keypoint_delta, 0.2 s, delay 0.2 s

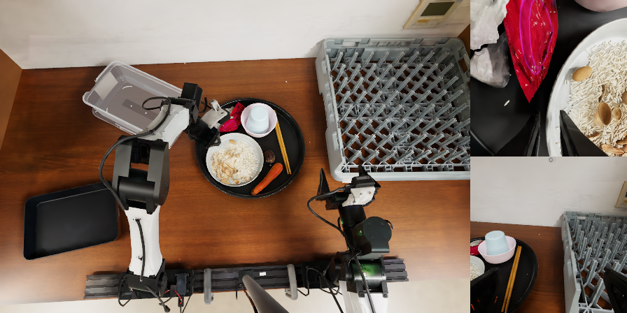R 271 700 232, -8 7 99, 100 -5 8, 94. L -64 870 394, 43 90 2, 68 -31 -67, 19. Camera 897, 0 93 36, 100 0 0

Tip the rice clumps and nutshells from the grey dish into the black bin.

R500500500 L499481500490505519515493494
